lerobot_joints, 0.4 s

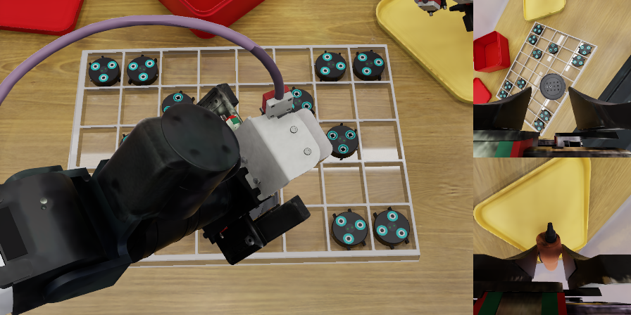R joints -2 137 126 -64 -7 -108, 539 -334 72, 26 13 -96, 92 27 28, 50. L joints -59 75 54 -14 -11 9, 228 1 171, 57 -58 -58, -80 -54 -24, 85. Camera -1 -3 698, 43 3 -90, 3 -100 -2
{"right_j1.pos": -2.2, "right_j2.pos": 137.0, "right_j3.pos": 126.3, "right_j4.pos": -64.3, "right_j5.pos": -7.2, "right_j6.pos": -107.9, "right_grip.pos": 59, "left_j1.pos": -59.5, "left_j2.pos": 75.0, "left_j3.pos": 53.8, "left_j4.pos": -14.2, "left_j5.pos": -11.0, "left_j6.pos": 9.0, "left_grip.pos": 100}

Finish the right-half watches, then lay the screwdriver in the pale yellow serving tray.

{"right_j1.pos": -1.7, "right_j2.pos": 139.3, "right_j3.pos": 125.3, "right_j4.pos": -61.3, "right_j5.pos": -6.8, "right_j6.pos": -108.6, "right_grip.pos": 42, "left_j1.pos": -59.5, "left_j2.pos": 75.0, "left_j3.pos": 53.8, "left_j4.pos": -14.2, "left_j5.pos": -11.0, "left_j6.pos": 9.0, "left_grip.pos": 100}
